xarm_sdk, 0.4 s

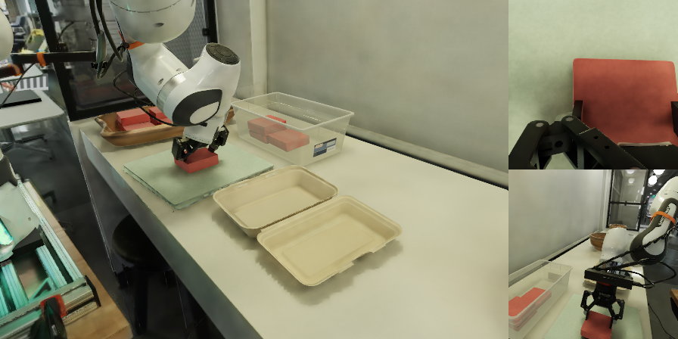R 453 53 28, 5 54 -84, 100 -10 0, 78. Camera 25 -689 409, 58 68 -45, 75 -66 -5
arm.set_servo_cartesian([452.6, 52.6, 28.1, 179.9, -32.9, 84.5])
arm.set_gripper_position(753)

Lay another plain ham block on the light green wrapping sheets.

arm.set_servo_cartesian([451.9, 53.2, 30.2, 179.9, -32.9, 84.5])
arm.set_gripper_position(368)
